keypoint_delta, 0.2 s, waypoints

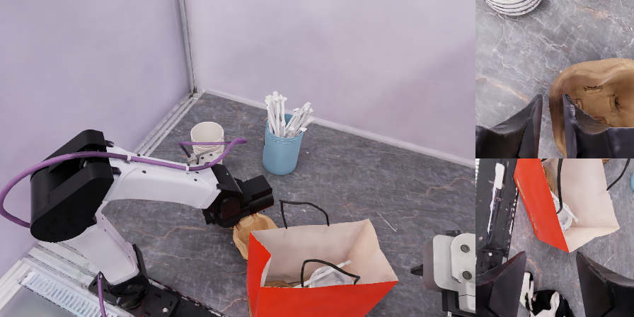R 218 381 123, -64 67 37, 23 -29 93, 55. L -59 656 430, -28 65 71, 91 -5 41, 22. Camera 733, 0 74 67, 100 0 0

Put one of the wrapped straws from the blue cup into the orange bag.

R500500500498501495501499504 L503481501506494508499499503
